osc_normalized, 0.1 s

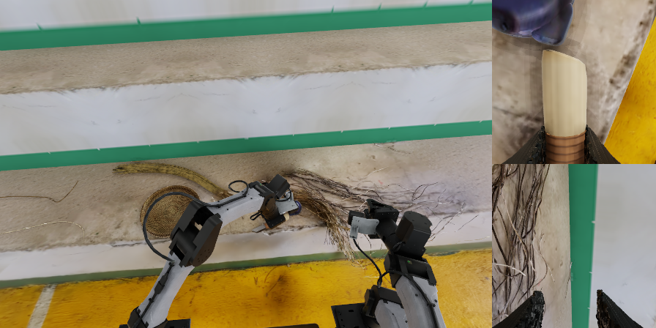R 273 -373 180, 94 -4 -34, 34 -2 94, 39. L 337 -93 15, 10 -30 -95, -95 -32 0, 24. Camera -112 31 846, 67 -3 -74, -7 -100 -3

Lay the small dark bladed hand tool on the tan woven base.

[0.000, 0.000, 0.000, 0.000, 0.000, 0.000, 0.14, 0.046, 0.115, 0.108, -0.009, -0.008, 0.007, 1.00]
